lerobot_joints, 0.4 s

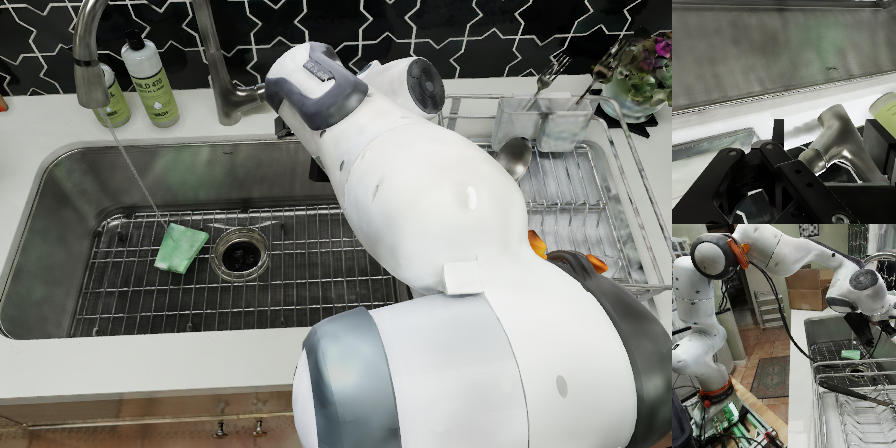R joints -56 18 17 -111 55 152 -48, 591 -426 96, 69 1 -73, 45 78 44, 61. Camera 129 -10 764, 36 -40 -84, -75 -66 -1
{"j1.pos": -56.0, "j2.pos": 17.7, "j3.pos": 17.3, "j4.pos": -110.9, "j5.pos": 55.3, "j6.pos": 152.4, "j7.pos": -47.5, "grip.pos": 69}

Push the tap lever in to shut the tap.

{"j1.pos": -55.5, "j2.pos": 21.2, "j3.pos": 15.7, "j4.pos": -100.4, "j5.pos": 47.0, "j6.pos": 153.2, "j7.pos": -52.1, "grip.pos": 73}
